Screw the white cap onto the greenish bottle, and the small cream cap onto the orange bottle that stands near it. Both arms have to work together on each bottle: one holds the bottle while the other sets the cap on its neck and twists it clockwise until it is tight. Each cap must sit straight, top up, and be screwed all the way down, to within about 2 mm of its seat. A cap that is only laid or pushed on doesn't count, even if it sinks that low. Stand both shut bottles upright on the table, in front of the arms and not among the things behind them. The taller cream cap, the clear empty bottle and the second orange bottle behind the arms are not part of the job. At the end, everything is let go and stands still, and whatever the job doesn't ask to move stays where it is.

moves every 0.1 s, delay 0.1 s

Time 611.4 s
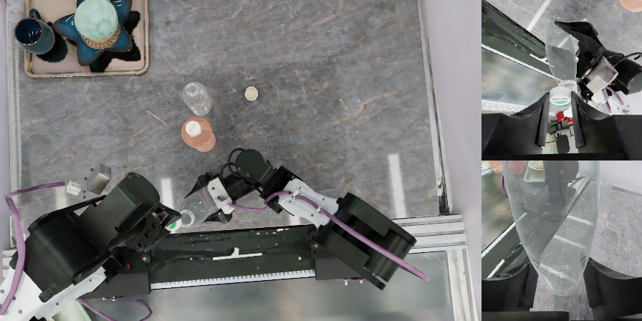C587 R468707233414515451449496586062 L464667231520597513561477576030

R512527505502503484490
R509520506503502488490
R505513507504501493490
R504510506504501496490
R504509504502501498490
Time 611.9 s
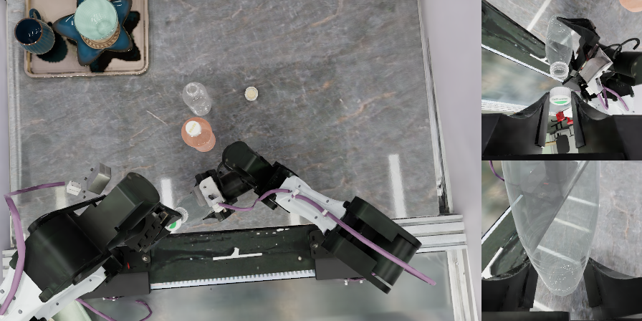C587 R470714234417528452450501587062 L464667231520597513561477576030

R503507504
R503506504
R503506503
R503505503
R503505503
R503505503
R503505503
R503505503
R503505503
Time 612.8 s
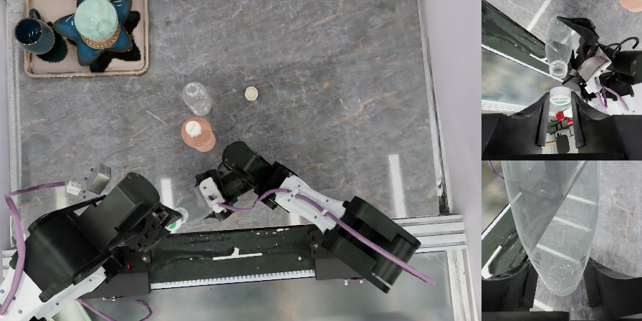C587 R470714234417528452450500587062 L464667231520597513561477576030

R503505502
R503504501
R502503500
R502503499
R502503499
